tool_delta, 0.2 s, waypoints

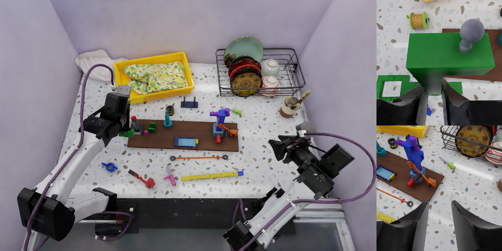R 303 720 351, -42 22 88, 90 -1 43, 32. L -250 783 450, -12 72 69, 99 15 2, 18. Camera 966, 0 87 49, 100 -1 0

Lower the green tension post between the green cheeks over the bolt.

R500500500499500500501 L552556488491540490485
